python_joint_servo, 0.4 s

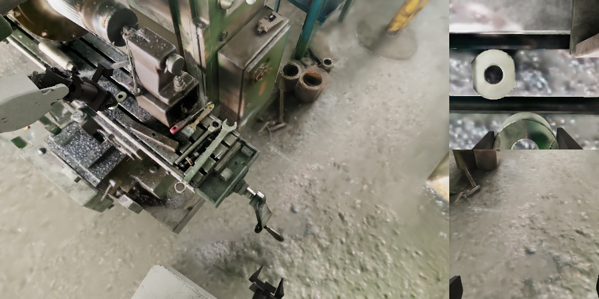R joints 23 -4 -1 82 -3 9 0, 440 -264 -368, 93 -3 -37, -3 -100 2, 89. L joints 90 81 -100 -95 99 54 -11, 612 515 66, 44 -6 -90, -13 -99 0, 39. Torso joints -243. Base. Camera 383 -69 820, 33 20 -92, 52 -86 0
right.servo_j([0.399, -0.062, -0.023, 1.436, -0.055, 0.155, -0.001])
right.gripper.move(0.089)
left.servo_j([1.568, 1.421, -1.737, -1.662, 1.722, 0.934, -0.188])
left.gripper.move(0.039)
torso.move(-0.243)
base.move(0.000, 0.000, 0.000)

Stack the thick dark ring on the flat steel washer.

left.servo_j([1.467, 1.406, -1.667, -1.600, 1.746, 0.938, -0.219])
left.gripper.move(0.000)
